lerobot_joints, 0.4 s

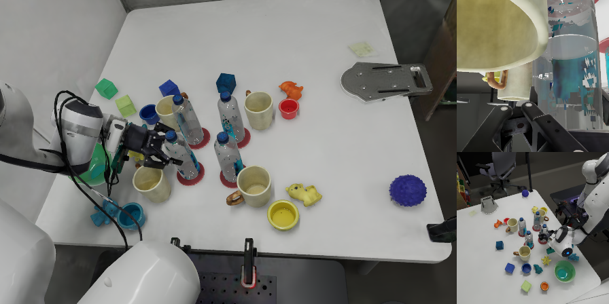R joints 58 52 -27 -107 -25 115 146, 483 106 124, -3 -84 -54, 100 -4 1, 63. Camera 16 -196 856, 53 18 -83, 8 -98 -17
{"j1.pos": 57.8, "j2.pos": 52.0, "j3.pos": -26.9, "j4.pos": -106.8, "j5.pos": -24.5, "j6.pos": 115.2, "j7.pos": 145.8, "grip.pos": 71}

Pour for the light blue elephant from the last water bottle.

{"j1.pos": 58.1, "j2.pos": 51.9, "j3.pos": -27.1, "j4.pos": -107.0, "j5.pos": -24.3, "j6.pos": 115.1, "j7.pos": 145.5, "grip.pos": 27}
